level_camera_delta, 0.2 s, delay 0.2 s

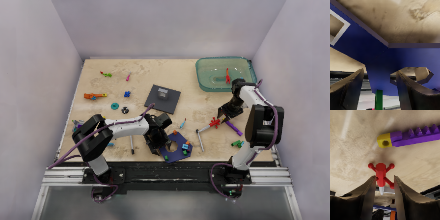R 308 896 442, -4 100 -3, 50 0 -86, 32. L -7 928 279, 19 98 -7, 88 -14 46, 54. Camera 954, 0 87 48, 100 0 0

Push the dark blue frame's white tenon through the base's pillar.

R500500500500500500501 L500499500500501500458
